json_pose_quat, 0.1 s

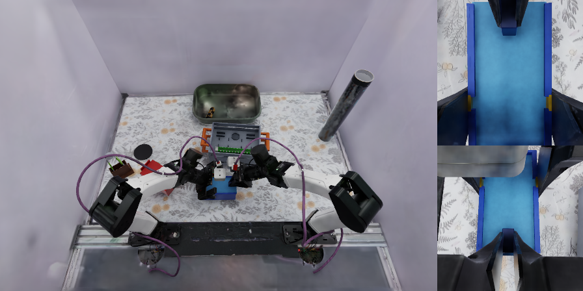R 187 -2 88, -1 86 -51, 100 0 -1, 14. L 186 69 46, 0 -75 -66, -100 -1 1, 82. Camera -196 38 975, 54 1 -84, 0 -100 -1
{"right": {"position": [0.187, -0.002, 0.088], "rotation": [0.355, -0.616, -0.612, -0.347], "gripper": 0.014}, "left": {"position": [0.186, 0.069, 0.046], "rotation": [0.295, 0.649, -0.639, 0.289], "gripper": 0.082}}

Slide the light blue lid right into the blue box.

{"right": {"position": [0.187, -0.003, 0.087], "rotation": [0.351, -0.617, -0.612, -0.350], "gripper": 0.000}, "left": {"position": [0.187, 0.068, 0.046], "rotation": [0.299, 0.645, -0.640, 0.291], "gripper": 0.060}}
